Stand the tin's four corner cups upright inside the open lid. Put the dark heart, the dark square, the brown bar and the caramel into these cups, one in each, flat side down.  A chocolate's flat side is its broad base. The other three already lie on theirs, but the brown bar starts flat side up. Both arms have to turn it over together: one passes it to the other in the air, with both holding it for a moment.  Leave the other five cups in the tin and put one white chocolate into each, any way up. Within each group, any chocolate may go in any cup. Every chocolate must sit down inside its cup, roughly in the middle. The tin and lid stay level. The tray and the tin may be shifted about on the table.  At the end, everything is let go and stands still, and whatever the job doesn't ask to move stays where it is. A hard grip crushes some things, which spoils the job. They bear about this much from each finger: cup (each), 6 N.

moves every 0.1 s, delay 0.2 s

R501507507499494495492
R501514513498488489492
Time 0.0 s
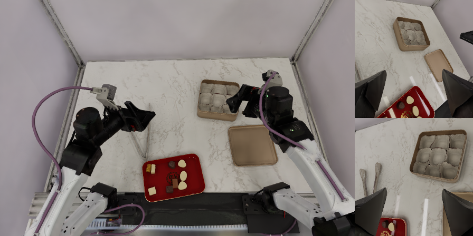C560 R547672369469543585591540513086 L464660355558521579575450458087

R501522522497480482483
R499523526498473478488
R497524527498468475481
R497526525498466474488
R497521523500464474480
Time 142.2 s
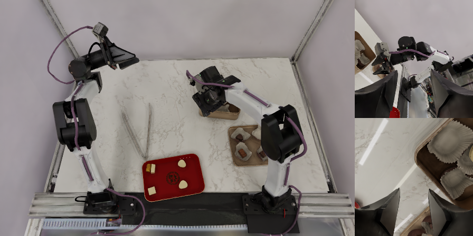C560 R520713379475592530574498567047 L456647405595483526499414449051

R453487434502492504508
R454489434502492504505
R457498436502494504506
R460505439502496504500
R467513451502499504500
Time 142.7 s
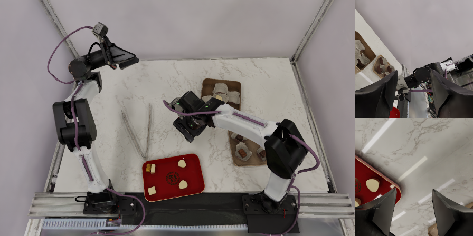C560 R502713351469592523561501579057 L456647405595483526499414449051

R471518463503502505500
R477516477503504505500
R481515486503505505500
R485507495503504504500
R490503499503504504500
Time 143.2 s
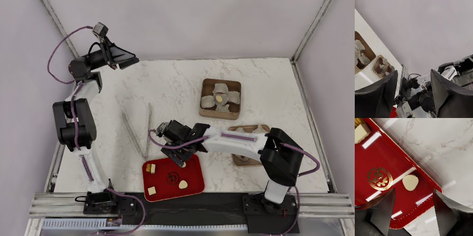C560 R494721334467592521557502582059 L456647405595483526499414449051

R493499501503503503500
R495498501503503502500
R496497500503502502500
R496498500502502502500
R497498500
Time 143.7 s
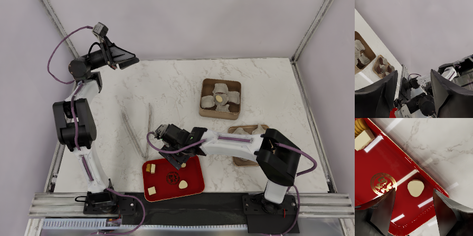C560 R492722334466591523559502581059 L456647405595483526499414449051

R498497500
R499497501
R499497500
R500497500
R500497500
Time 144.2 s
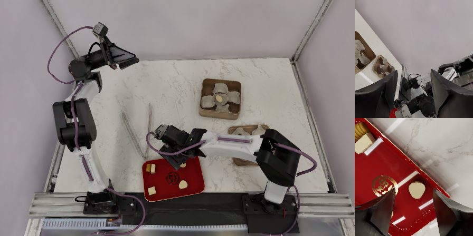C560 R491723334466591524560501580059 L456647405595483526499414449051

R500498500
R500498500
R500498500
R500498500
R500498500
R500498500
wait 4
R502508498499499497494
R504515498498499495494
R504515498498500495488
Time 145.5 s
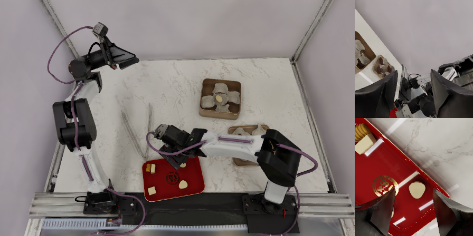C560 R491722334465590525560501580058 L456647405595483526499414449051

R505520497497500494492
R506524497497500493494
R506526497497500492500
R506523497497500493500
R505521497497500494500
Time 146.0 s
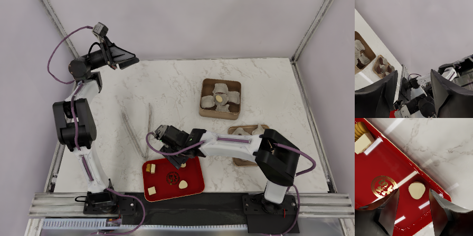C560 R492725334467592523560501580046 L456647405595483526499414449051

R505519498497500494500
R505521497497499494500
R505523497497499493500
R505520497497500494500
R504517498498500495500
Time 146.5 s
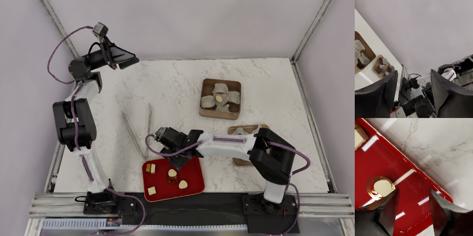C560 R493728333470593522560500580046 L456647405595483526499414449051

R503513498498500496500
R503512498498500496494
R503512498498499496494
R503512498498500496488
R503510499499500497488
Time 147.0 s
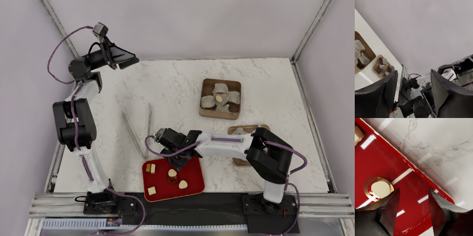C560 R493729333472594521560500580041 L456647405595483526499414449051

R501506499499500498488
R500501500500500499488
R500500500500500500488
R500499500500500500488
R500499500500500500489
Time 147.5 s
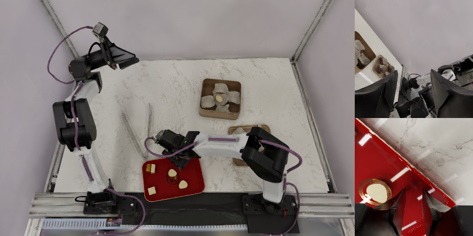C560 R494732333475595520560499580020 L456647405595483526499414449051

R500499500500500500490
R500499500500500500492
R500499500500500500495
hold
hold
